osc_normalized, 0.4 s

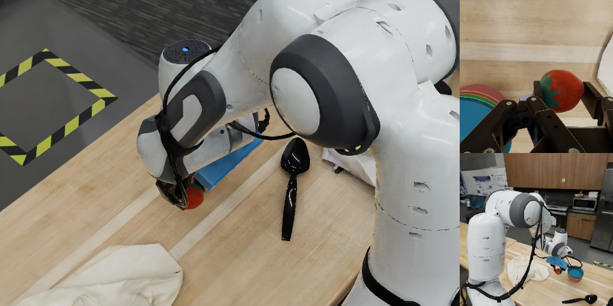R 475 -106 96, 0 2 -100, 0 100 2, 48. Camera -100 472 1157, 42 -50 -76, -77 -64 0

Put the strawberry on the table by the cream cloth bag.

[-0.002, -0.001, -0.276, -0.001, 0.001, 0.007, 0.82]
